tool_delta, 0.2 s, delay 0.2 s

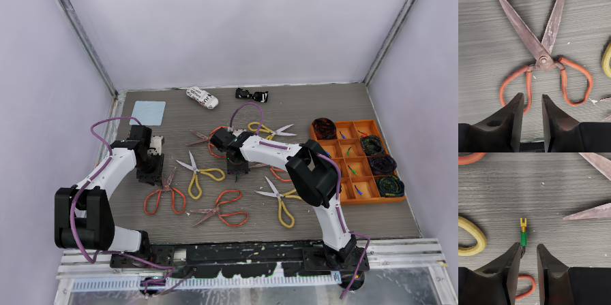R 5 925 471, 2 93 36, 100 -2 1, 16. L -279 879 414, 8 97 23, 100 -6 -8, 22. Camera 955, -3 86 51, 100 3 0

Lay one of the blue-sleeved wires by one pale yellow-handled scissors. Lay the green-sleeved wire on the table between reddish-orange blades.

R544600468511501471505 L532634522503491504501
